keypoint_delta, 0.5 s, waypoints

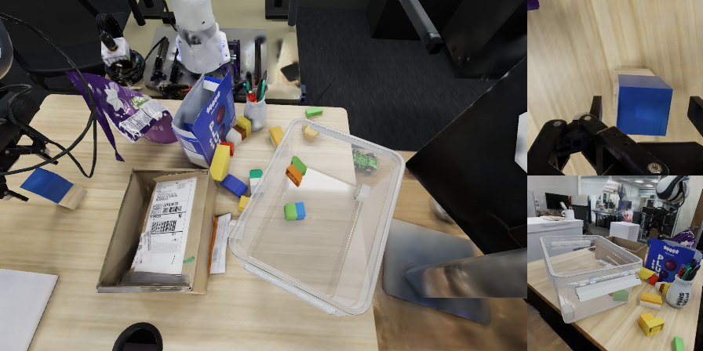R -447 443 215, 6 100 -2, -30 0 -95, 81. Camera 554, 1 89 46, 100 -1 0

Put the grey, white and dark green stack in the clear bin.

R683393520505497509527499495
